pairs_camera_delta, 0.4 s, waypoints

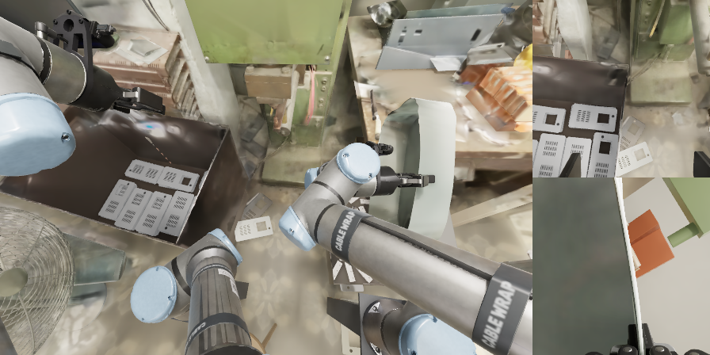R 422 4 547, 99 -3 11, 11 4 -99, 6. L -276 -156 484, 16 -3 99, 98 9 -16, 88. Camera 760, -9 -46 -88

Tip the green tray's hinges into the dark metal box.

R: position x=+108 y=+21 z=-14 rotation rx=-5.6 ry=-27.2 rz=+3.1 grip=-6
